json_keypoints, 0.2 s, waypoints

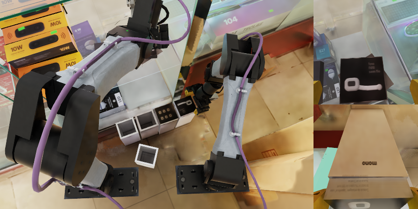R 329 -180 216, -11 33 -94, -94 -35 -1, 77. L 423 29 602, 69 -3 -72, 1 -100 6, 93. Camera 2 16 1156, 33 -3 -94, -4 -100 2
{"right": {"points": [342.7, -219.7, 328.4, 374.9, -162.9, 216.6, 283.8, -196.9, 215.4]}, "left": {"points": [340.4, 32.8, 688.7, 423.8, -27.2, 604.9, 422.1, 85.3, 598.5]}}

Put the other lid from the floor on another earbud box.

{"right": {"points": [344.6, -218.9, 330.4, 369.9, -164.3, 218.7, 292.5, -192.2, 217.8]}, "left": {"points": [340.1, 32.9, 688.4, 423.8, -27.4, 605.0, 422.2, 85.4, 598.4]}}
